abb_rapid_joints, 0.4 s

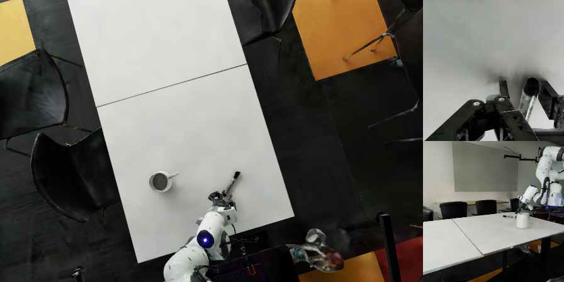R joints 29 50 -25 -143 20 204 44, 476 -114 14, 30 -38 -87, 77 64 -1, 37. Camera 613 -89 1557, 8 -2 -100, -31 -95 0
MoveAbsJ [28.7,49.7,-24.7,-143.1,20.5,204.2,43.6], vmax, fine, tool0;
g_MoveTo 36.6;

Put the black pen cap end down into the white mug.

MoveAbsJ [28.7,49.9,-24.7,-143.0,20.3,204.5,43.9], vmax, fine, tool0;
g_MoveTo 36.5;
